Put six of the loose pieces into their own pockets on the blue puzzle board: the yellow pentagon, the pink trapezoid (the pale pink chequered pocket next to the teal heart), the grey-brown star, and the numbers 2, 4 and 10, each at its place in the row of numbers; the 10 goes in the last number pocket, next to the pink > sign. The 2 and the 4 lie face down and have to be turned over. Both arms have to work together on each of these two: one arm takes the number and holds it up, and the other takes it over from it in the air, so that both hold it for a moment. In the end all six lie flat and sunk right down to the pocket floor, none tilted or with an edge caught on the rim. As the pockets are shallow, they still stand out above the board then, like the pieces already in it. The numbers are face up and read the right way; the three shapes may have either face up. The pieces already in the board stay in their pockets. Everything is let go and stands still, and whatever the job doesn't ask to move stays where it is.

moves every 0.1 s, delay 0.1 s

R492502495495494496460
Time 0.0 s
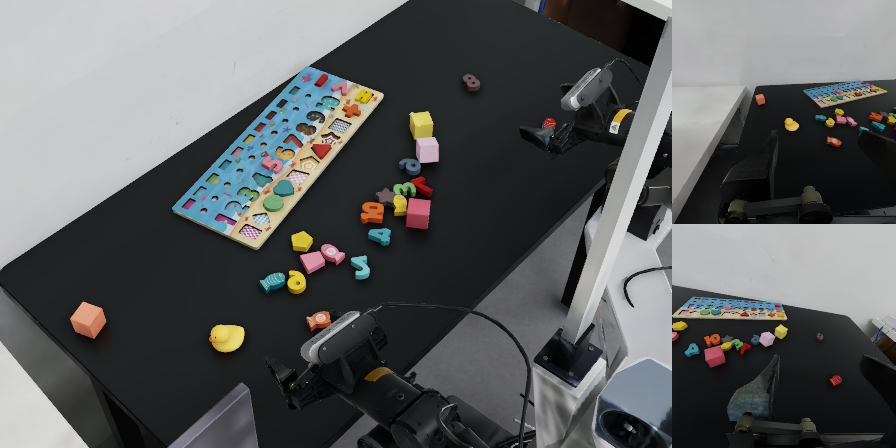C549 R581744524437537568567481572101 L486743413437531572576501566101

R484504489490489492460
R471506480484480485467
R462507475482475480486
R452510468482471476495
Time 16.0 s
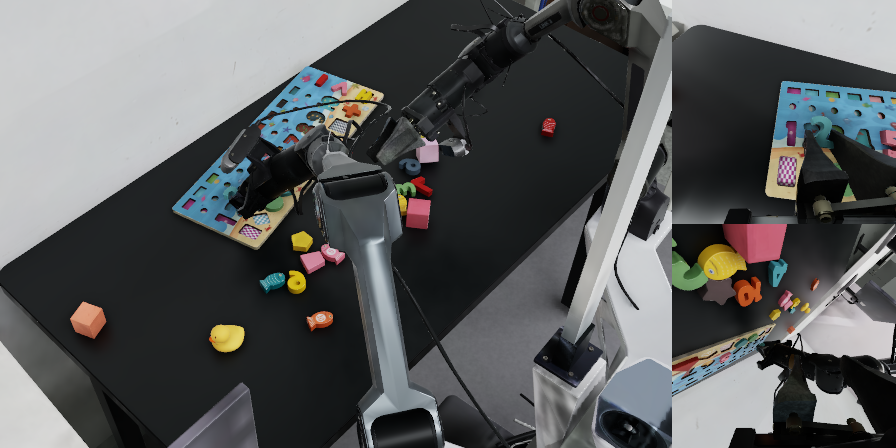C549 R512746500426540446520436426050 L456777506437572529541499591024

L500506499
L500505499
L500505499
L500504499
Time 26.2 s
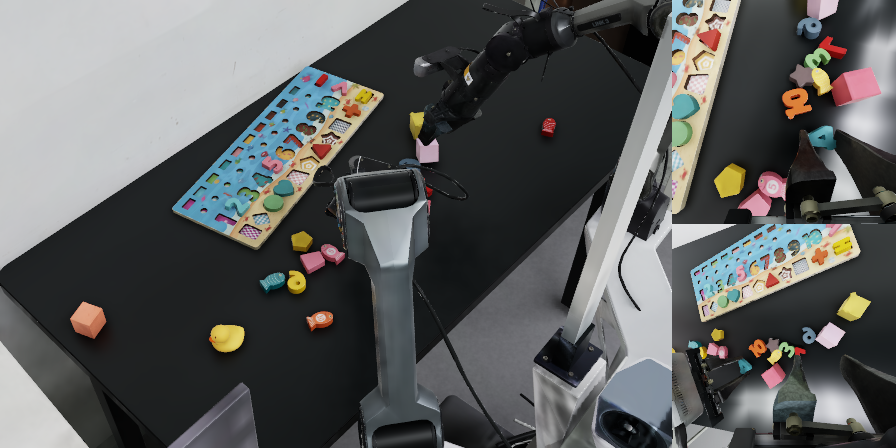C549 R538758524460591512574524563050 L515778488519585549593501462036

R489494483465535504500 L499477504498490488490
R489493483464534503500 L496479504497482478490
R489493483464533502500 L493477505496476472490
R489493483463532502500 L492473508496473467490
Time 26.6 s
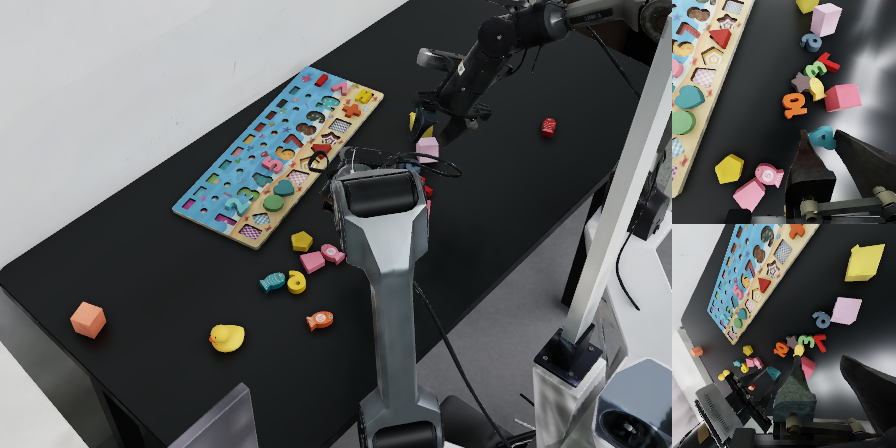C549 R534756519458590494588543519050 L515773488524584548596487475036

R488492483463532501500 L493470510496472464490
R488491483462531500500 L494469510496473463490
R487491483461530499500 L495470509496474462490
R487490483461529499500 L495471509496476461490
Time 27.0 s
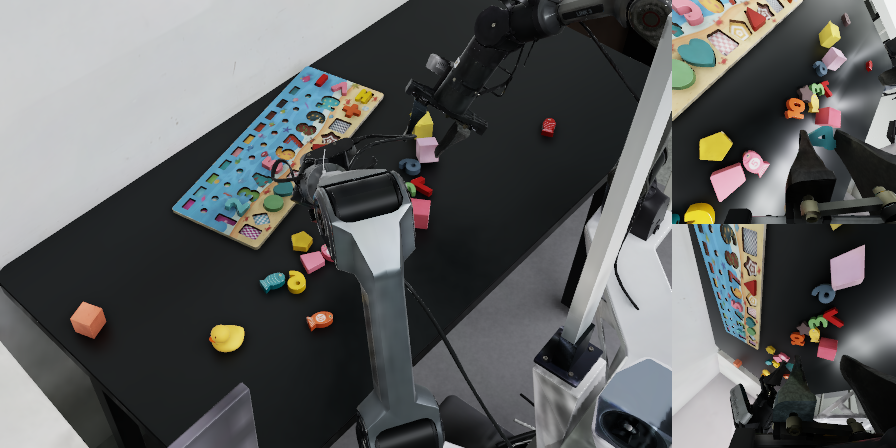C549 R531754514452585477587541472050 L512765491538575554587451507036

R487489482460528499500 L494472509496477461490
R487489483459527498500 L494472509496479460490
R488489483458527497500 L494471509496480459490
R489490482457525496500 L493470509497482458490
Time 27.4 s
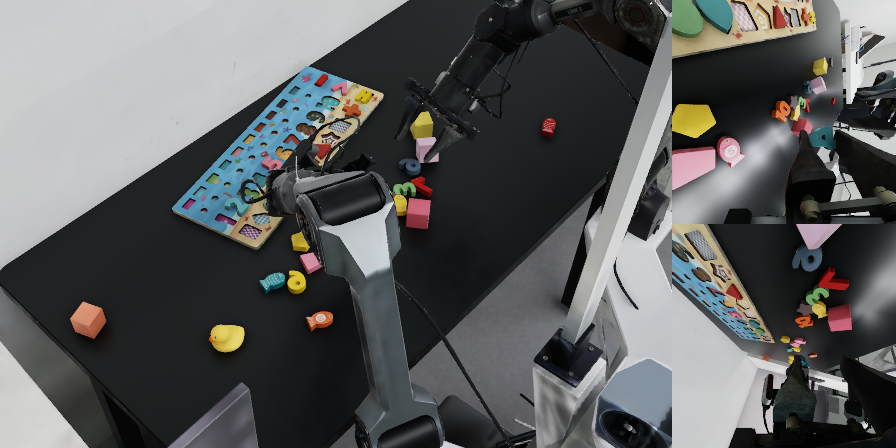C549 R527752510444573461572520434050 L510758493550560562554422532036

R489490482457524495500 L492469509498483458490
R487489483456523495500 L491471508499486464490
R485487484456523495500 L491473507500489470490
R476486484463519496500 L495480504501494481490
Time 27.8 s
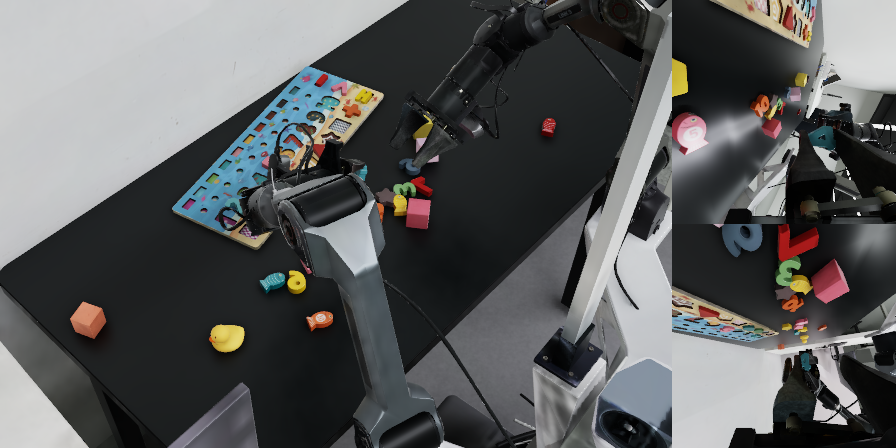C549 R523750505436557449552483416050 L507751496557541571510410543036

R467486485470515497500 L499486502502498489490
R466487486481509499500 L501491501502500495490
R468488487489504500500 L502493500502501497490
R479490494494503501500 L502494500
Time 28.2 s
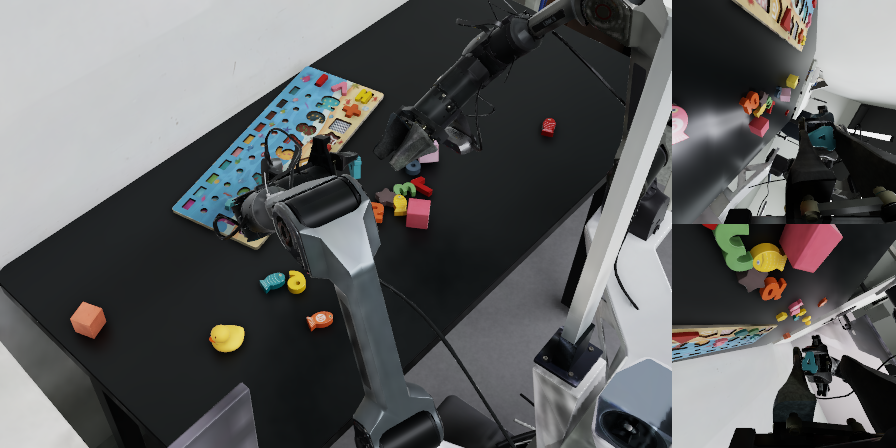C549 R515748501430545445538458417050 L505748497557535575498410543036

R488493498496502501500 L502494500
R494495500496502501500 L502495500
R495495501497502501500 L501496500
R496495501497502501500 L500497501
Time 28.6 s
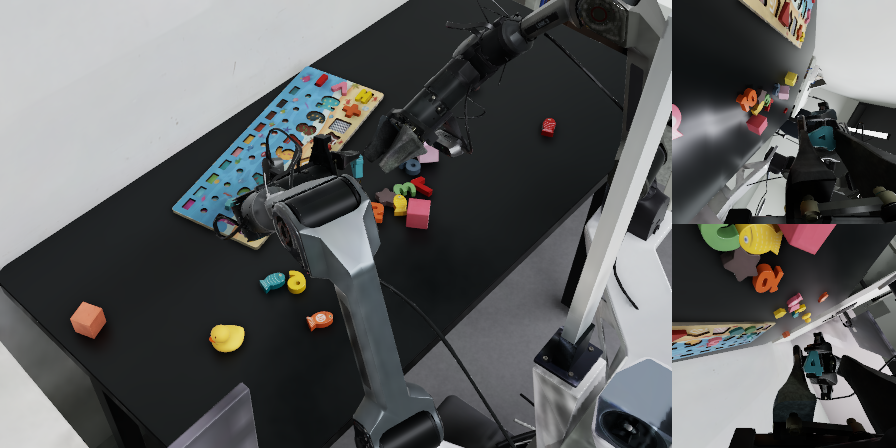C549 R512748499430544445538457418050 L506747497559533574497410543036

R496494501497501501500 L499498501
R497495500 L499499501
R498496499
R499497499
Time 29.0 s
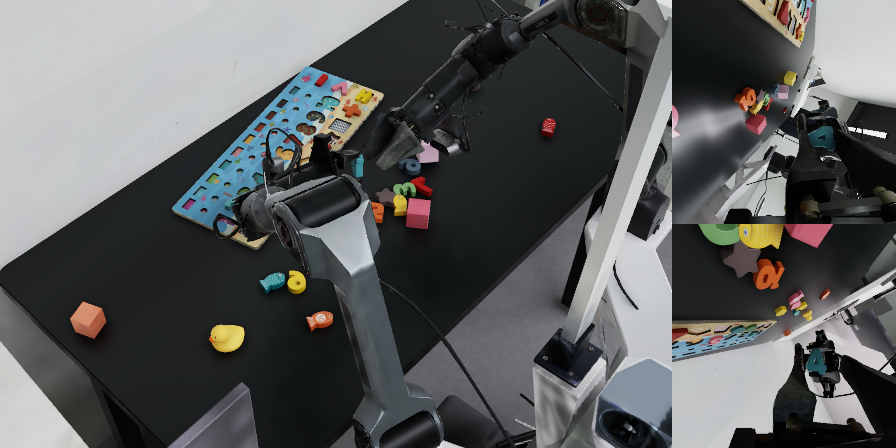C549 R511747500429544445536456418050 L506747497559532574496409542036

R500498499
hold
hold
hold
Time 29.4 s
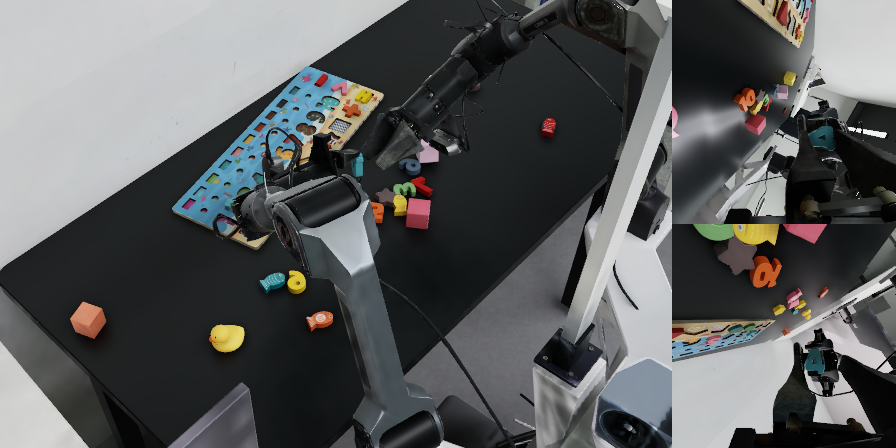C549 R511746500429542444537455419050 L506746497559532574496409542036

hold
R495499499
R491498498
R490498497
R491499497
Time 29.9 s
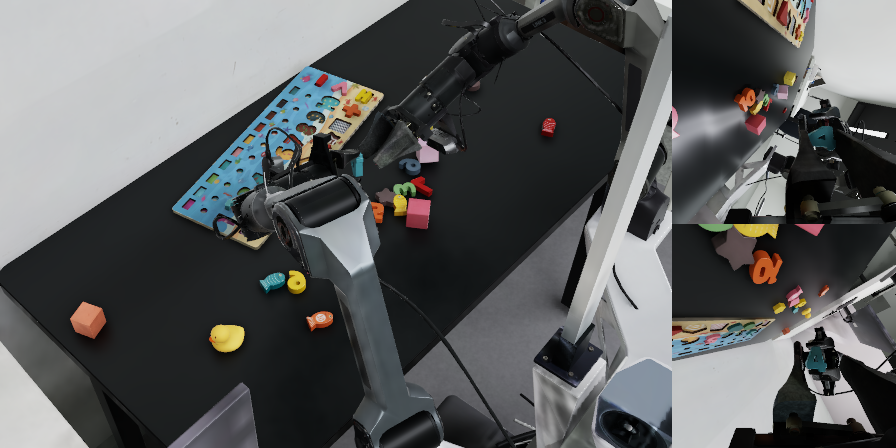C549 R509746499429542444537455419050 L506746497559532574496409542036

R491500498
R491501498
R490501498500501499500
R492501499
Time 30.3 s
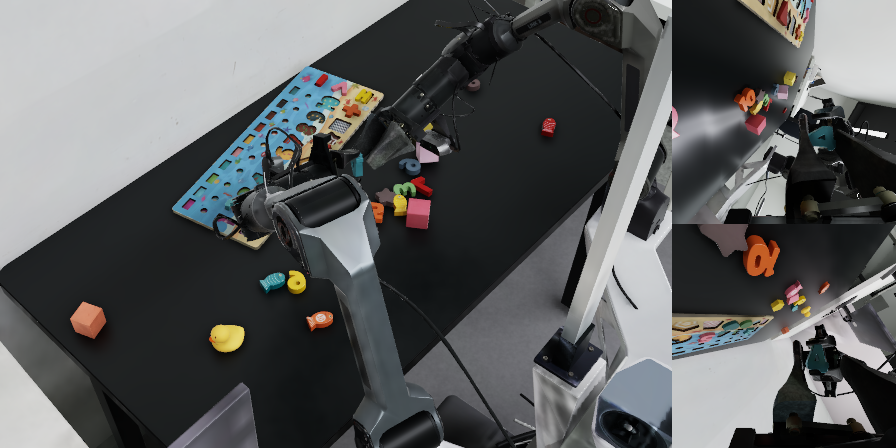C549 R507745498429542443538455419050 L506746497559532574496409542036

R494501500
R497502501
R498502501
R499502501
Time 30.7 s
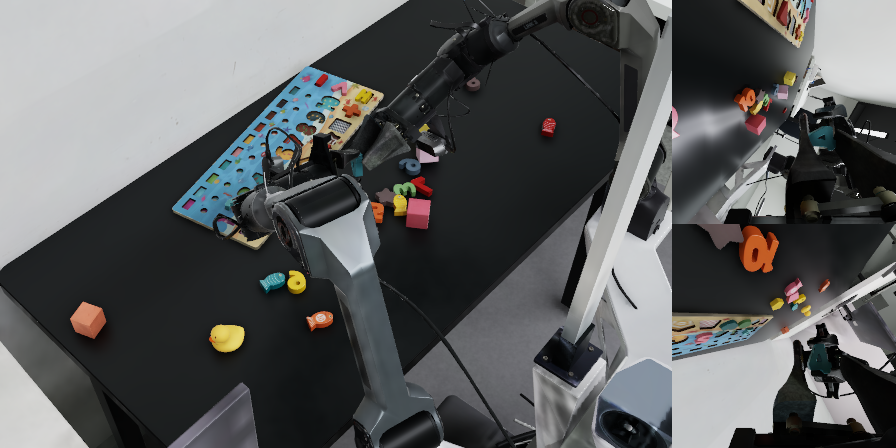C549 R505745498429541443538454420050 L506746497559532574496409542036

R499502501
R499501501
hold
hold
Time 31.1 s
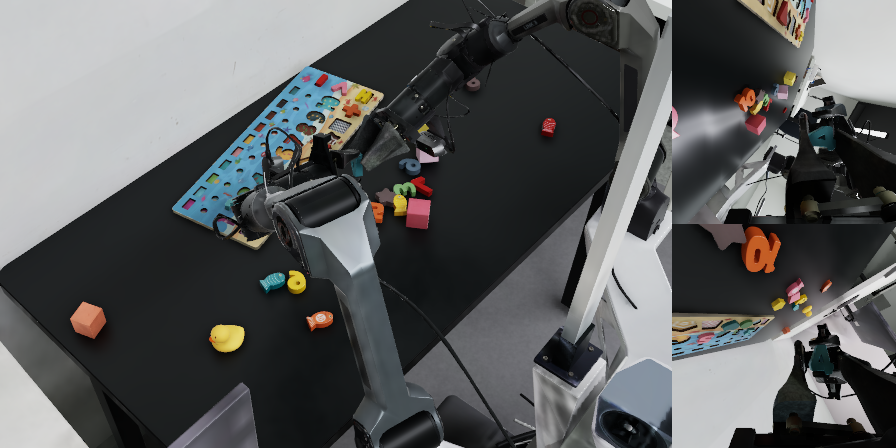C549 R505745498429542444537454419050 L506746497559532574497409542036

hold
hold
R500500499
R499499499
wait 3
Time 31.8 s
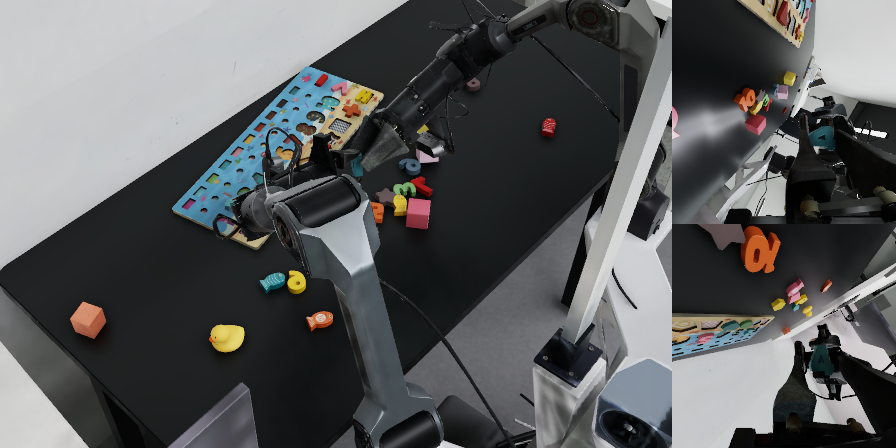C549 R505746498429542444537454419050 L506746497559532574497409542036

hold
R500500500500500500460
R500500500500500500460
R500500500500500500465
R500500500500500500474
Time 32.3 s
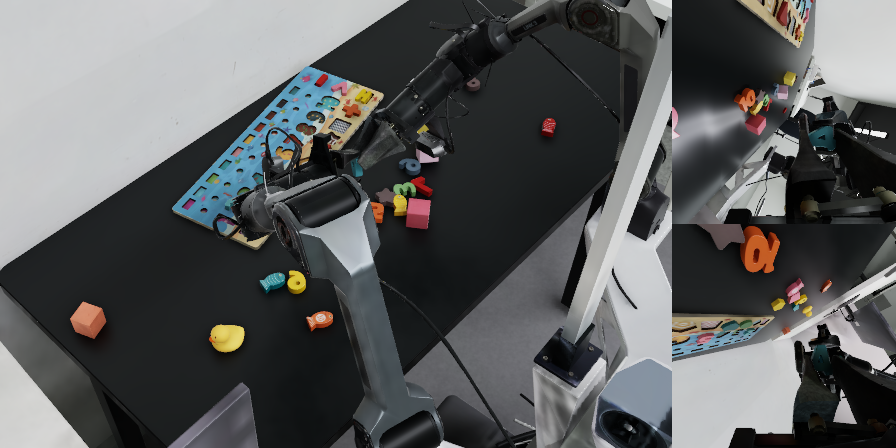C549 R505745498429542444537454419027 L506746497559532574497409542036

R500500500500500501474
R500500500500500500474
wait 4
L500500500500500500514
L500500500500500500514
L500500500500500500512
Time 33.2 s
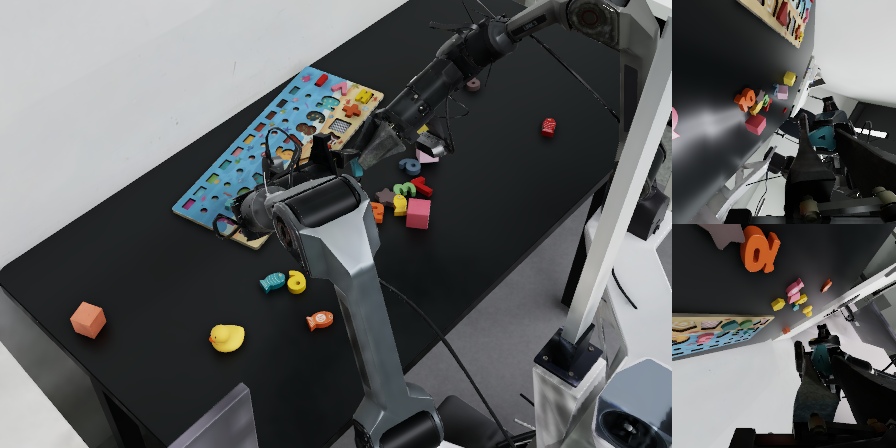C549 R505745498429542444537454419027 L506746497559532574497409542042

hold
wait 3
R506501503 L492498497
R512502505 L485497494
R510506507510492502490 L474499483497500506500
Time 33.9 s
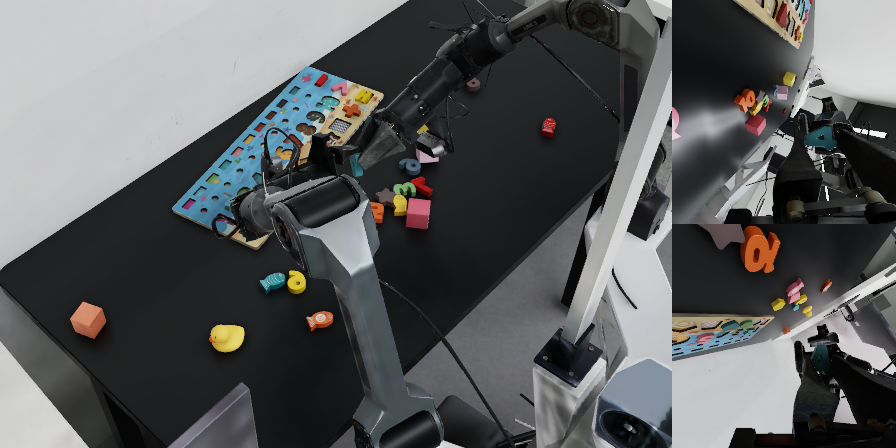C549 R505746498429542444536454419027 L504746497558532575496409542049

R507509510520485504490 L468503472493500511500
R497511511530477506490 L466509458487500523500
R488513512534474506490 L466511448484499532500
R483516513537473505490 L466516442481498538500
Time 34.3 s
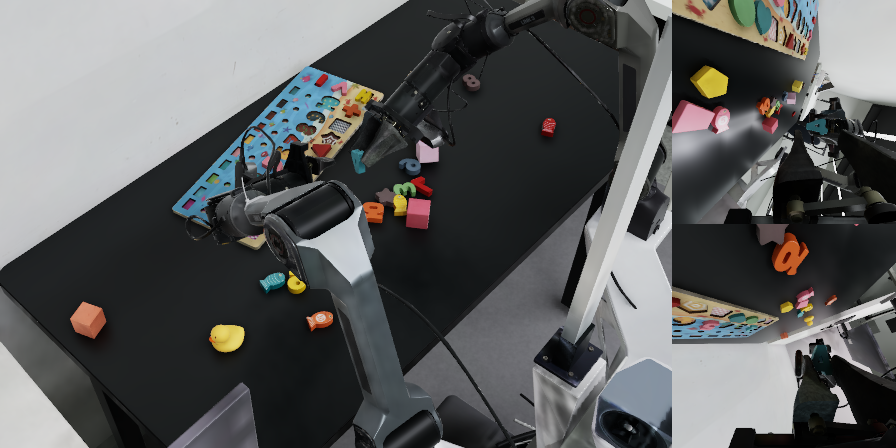C549 R505747501435551444551473418027 L494747488553545572510413548049

R481518513538473505490 L465520439481498540500
R480519514539473505490 L463520438481499540500
R479519516539473505490 L461519437482499541500
R478518517540473505490 L458518436483500541500
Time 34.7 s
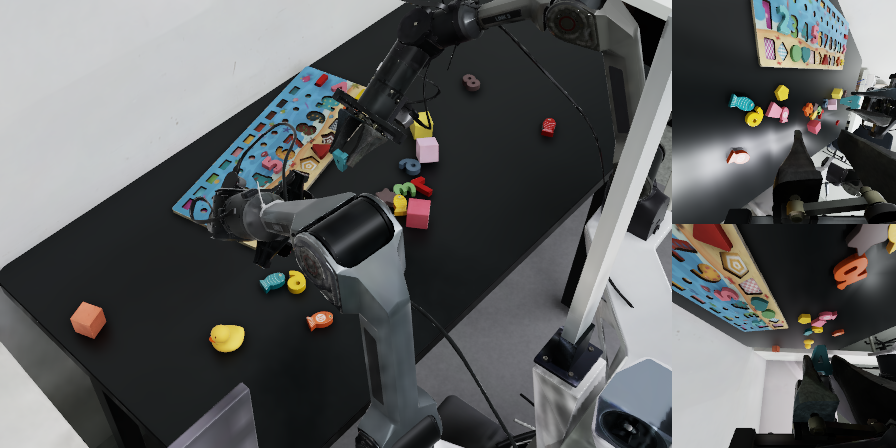C549 R498751505447568450574508433027 L484752469527576559545435562049

R477517517540474505490 L457516436484500541500
R477516518540473505490 L455514436484502540500
R475516519540473505490 L455512437485503539500
R474515521540473504490 L461509446488503533500
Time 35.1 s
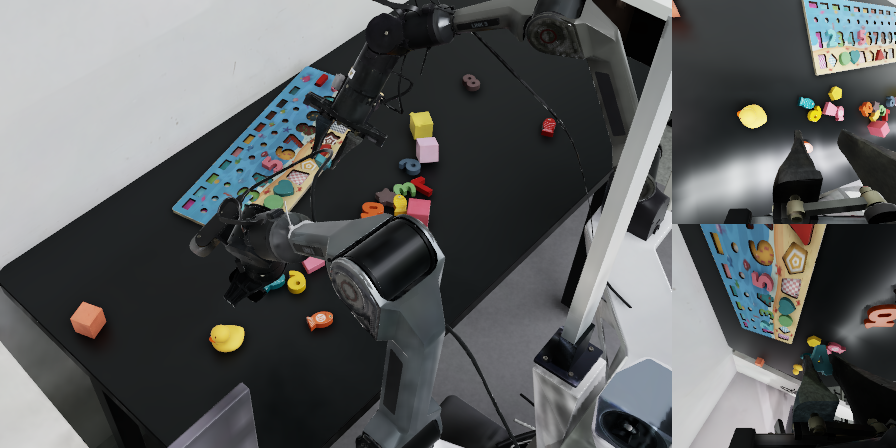C549 R490756508456583467588534467027 L472758447493590543568472568049

R473515522540473504490 L468506456491504528500
R473514522540473503490 L480502475496502517500
R472513522541472503490 L488498489499501510500
R471512522541472502490 L494497498501500505500
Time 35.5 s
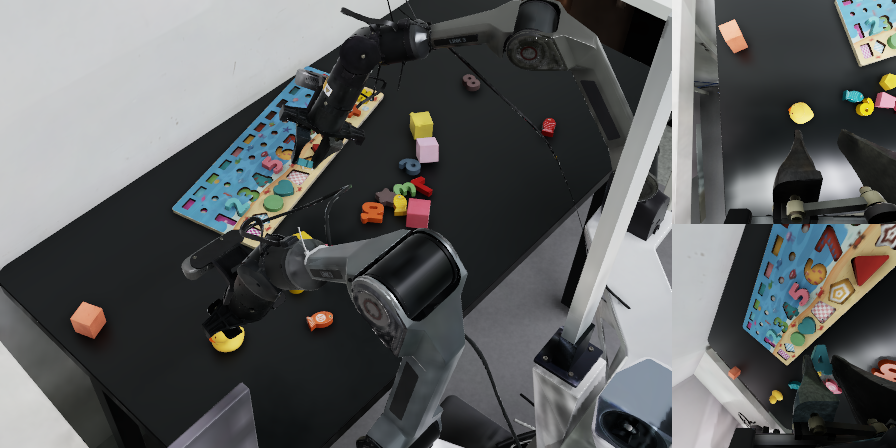C549 R482762513460591490590541510027 L464761434472590534575498566049

R470511522541472502490 L496497500502499504500
R469510522541472501490 L496497500502499503500
R468508522541471500490 L497497500502499503500
R467510520540471499490 L498498500
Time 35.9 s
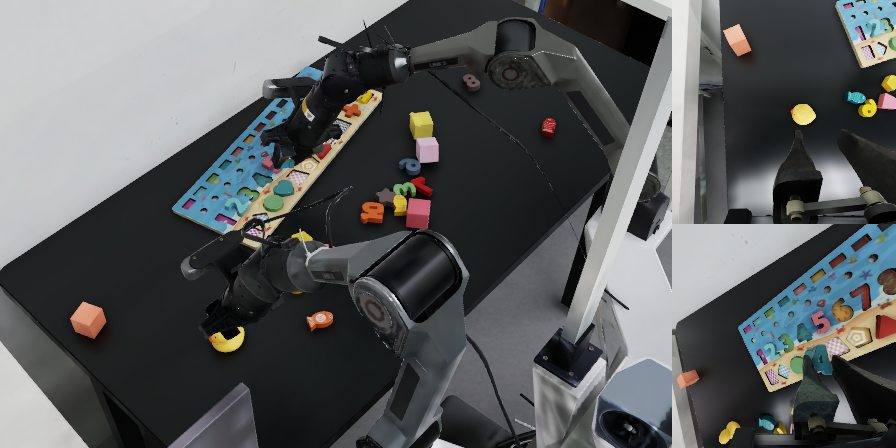C549 R474767518458590515581529552027 L463761434470589535575499566049

R467511518539472499490
R476513511527480500490
R485514504516488500490
R492510501508494501490
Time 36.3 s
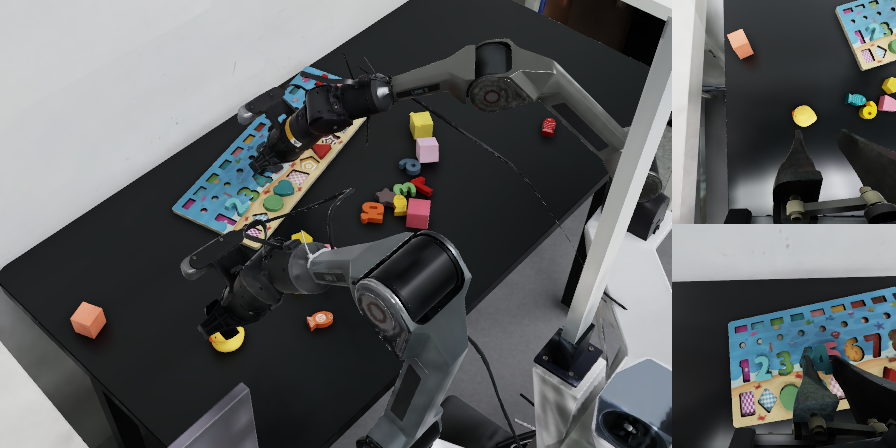C549 R466774523454582533564505577027 L462760434469588535575500566049

R494505499504496501490
R495503499503497502490
R496504498502498501490
R497503499502498501490
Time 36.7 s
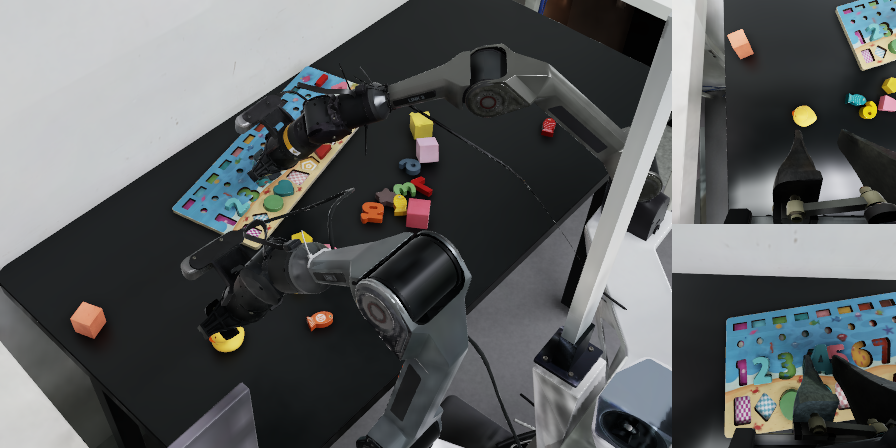C549 R465776523452581534562503579027 L462760433469588535575500566049

R498502499502498500490
R498500500502498500490
R498500501502498500490
R498499501503498501490
R498499501503498501490
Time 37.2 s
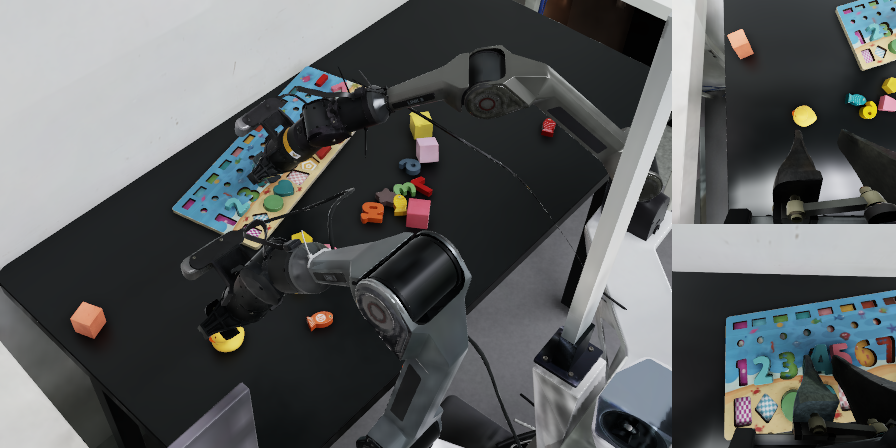C549 R465777522453581535562503579027 L462760433469588535575500566049

R498499500
hold
hold
hold
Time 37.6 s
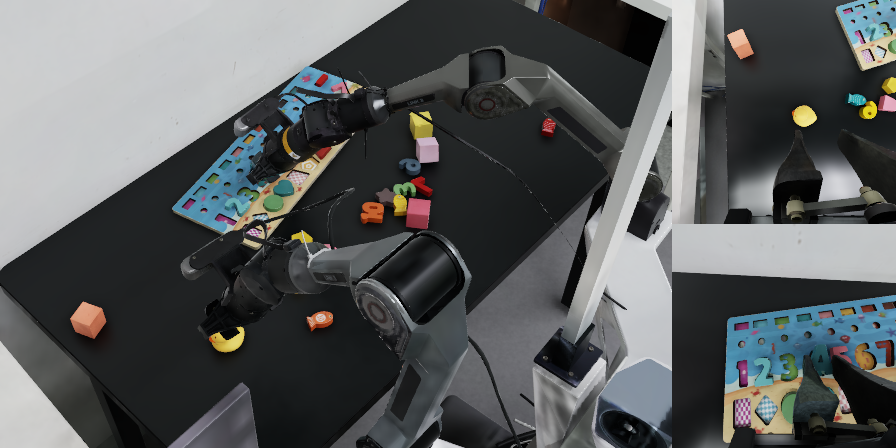C549 R464777522451580536561502580027 L462760433469588535575500566049

hold
hold
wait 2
R501502499
R501505498500500499490
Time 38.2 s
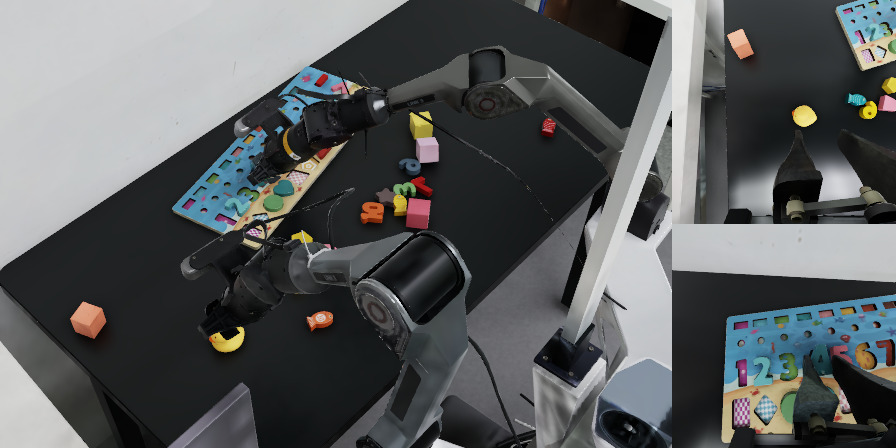C549 R464777522451580536560501580027 L462760433469588535575500566049

R501504498
R500505498
R501507498500500498490
R501506499
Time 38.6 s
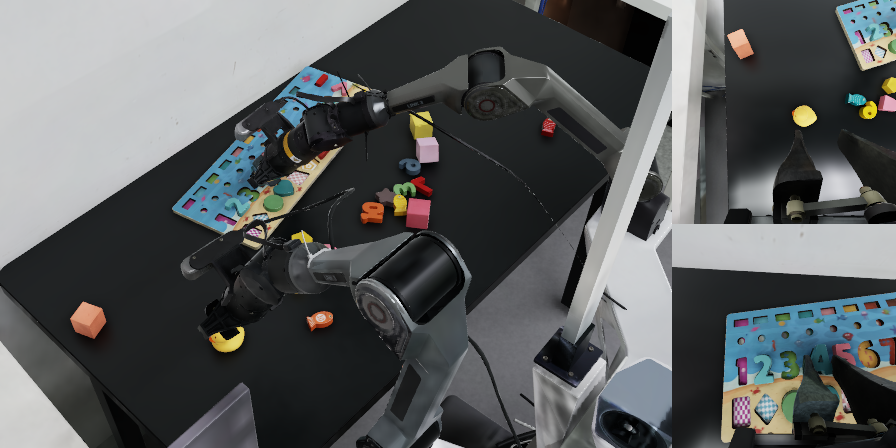C549 R464778521452580535560501580027 L462760433469588535575500566049

R501504500
hold
hold
hold
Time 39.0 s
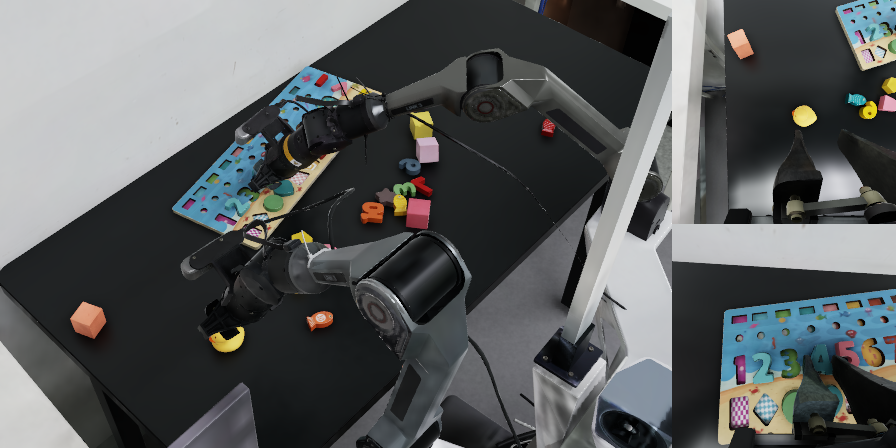C549 R465780521452581535560500580027 L462760433469588535575500566049

R500500502
R501500503
R501500503
R501500503
R501500502
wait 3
R501501501
R501504500
R501504500
R501505500
R500505500
R500504500
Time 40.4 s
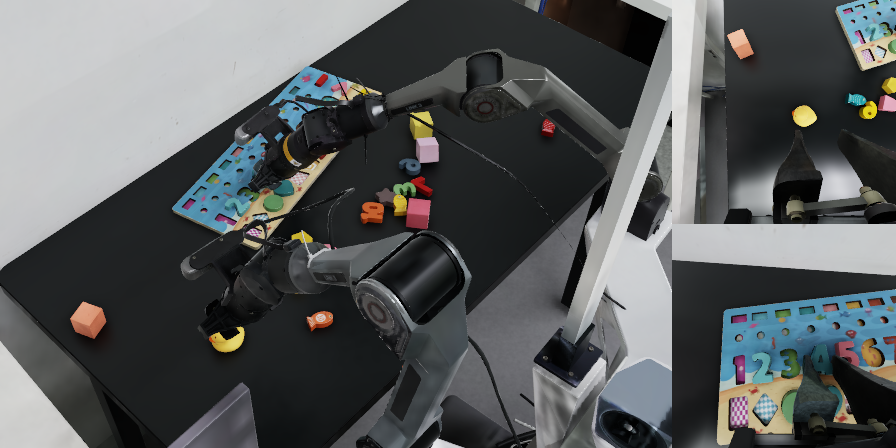C549 R465780521453581535560500580027 L462760433469588535575500566049

R500503500
R500502500
hold
hold
hold
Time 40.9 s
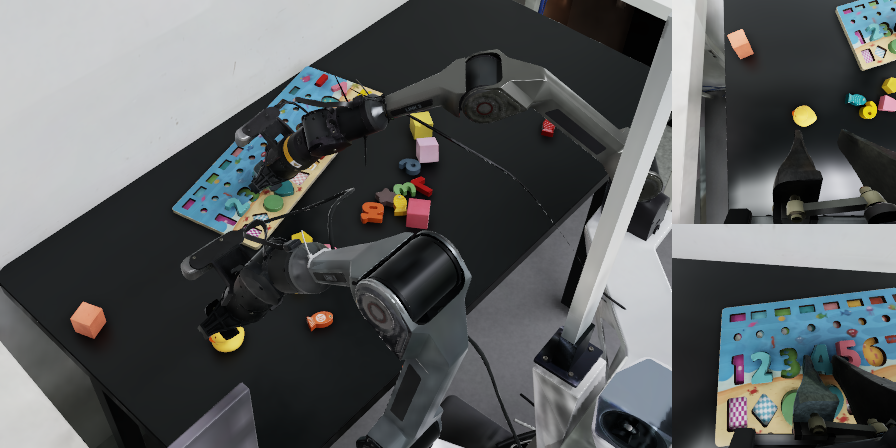C549 R465780521453581535560500580027 L462760433469588535575500566049

hold
R500502500
R500503500
R500502500500500500514
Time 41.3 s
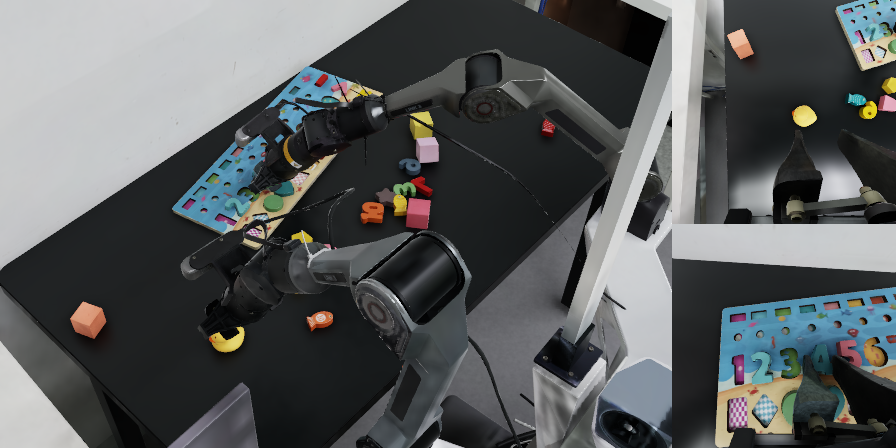C549 R465781521453581535560500580027 L462760433469588535575500566049

R500501500500500500507
R501501500500500499505
hold
hold
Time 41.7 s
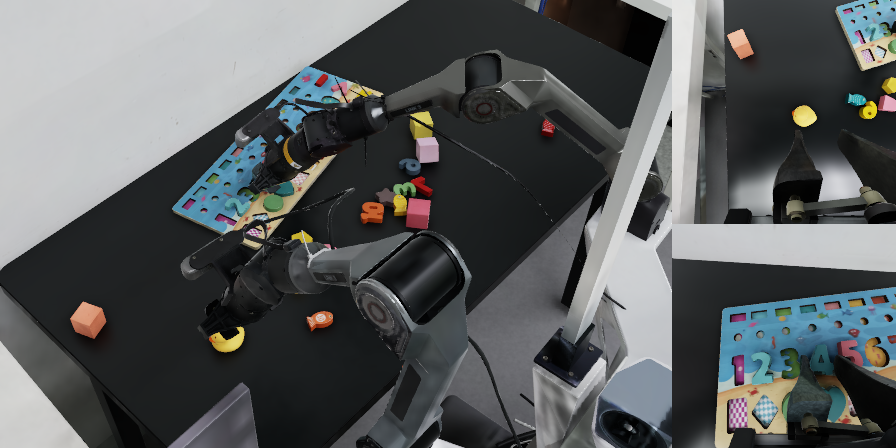C549 R465781521452581535560500580034 L462760433469588535575500566049

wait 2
R501490501
R501479501
R500461500
R498443500
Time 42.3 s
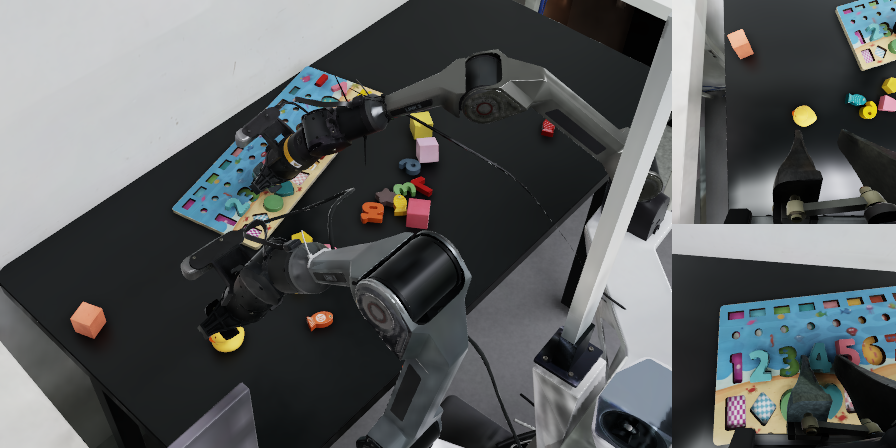C549 R466780521455582535560499580034 L462760433469588535575500566049

R504451497500494499519
R512468493500487495519
R525487487499478489509
R536498485499472485500
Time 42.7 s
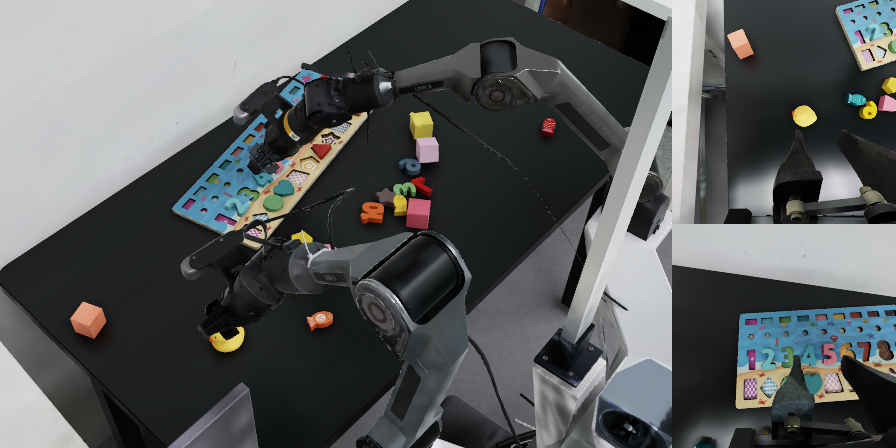C549 R467767520455583531552497585052 L462760433469588535575500566049

R540499484498468486500
R540497482498466488500
R538495481497465492500
R537494481497465495500
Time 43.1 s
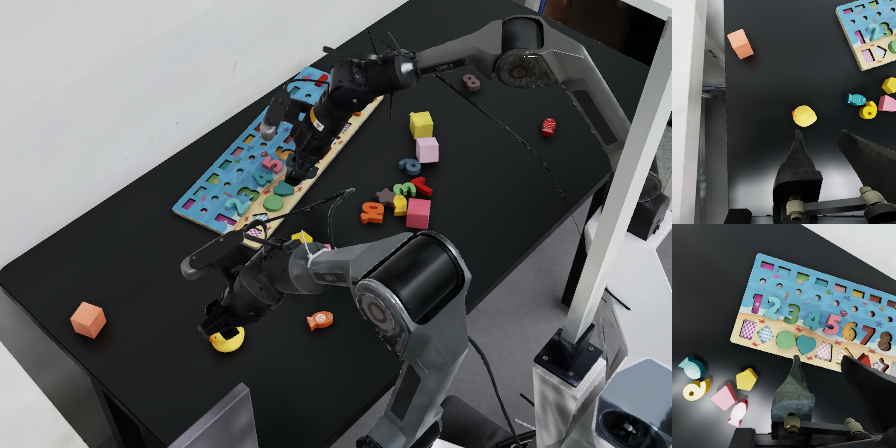C549 R481768515463592514519493598052 L462760433469588535575500566049

R537494481496466498500
R536494481496467500500
R535494482496468503500
R535494482496469505500
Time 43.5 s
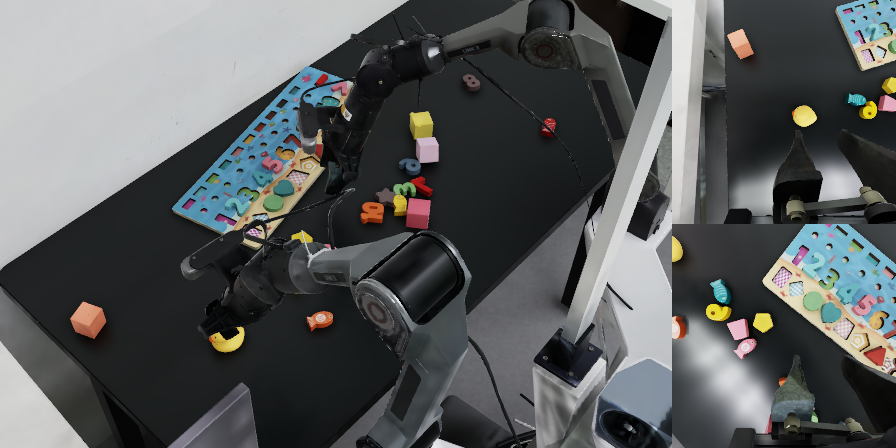C549 R496768509467594494480499598052 L462760433469588535575500566049

R535494482496471508500
R535494482496472510500
R526506486497479510500
R517517491498485509500
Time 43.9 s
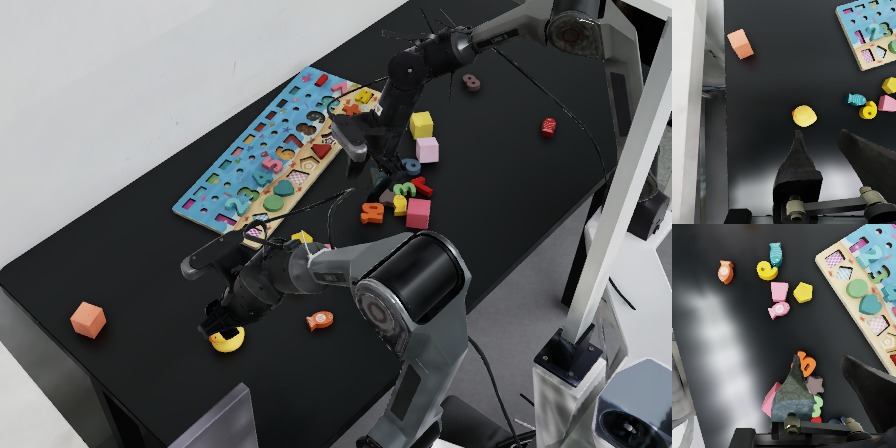C549 R509768503467592477448503586052 L462760433469588535575500566049

R507521497499493506500
R501521501500498504500
R498514502
R498507502
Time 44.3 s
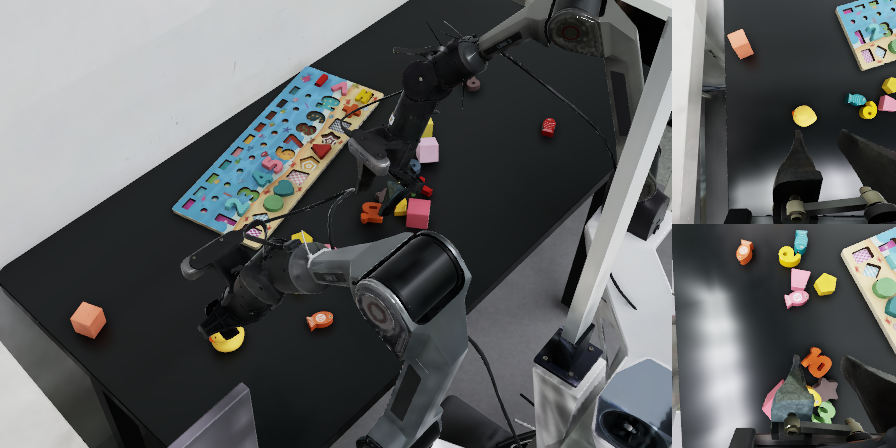C549 R512774501464589472440501580052 L462760433469588535575500566049

R499501502
hold
hold
hold
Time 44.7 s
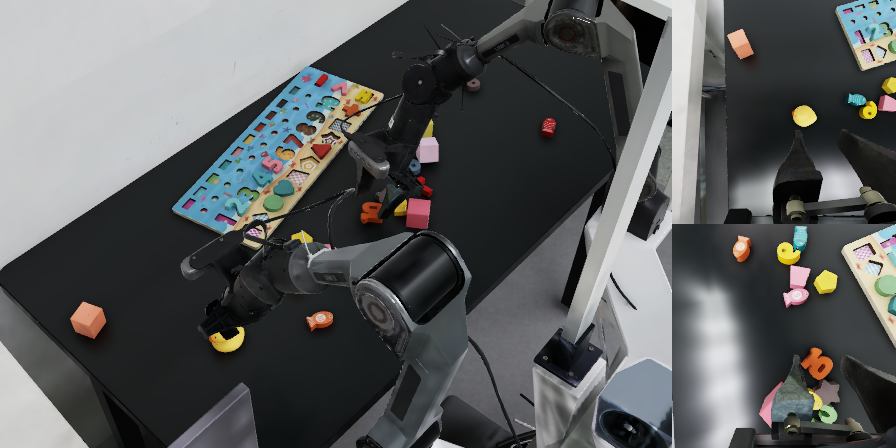C549 R512776501464589472440500580052 L462760433469588535575500566049

hold
hold
hold
R500504501
R499508502
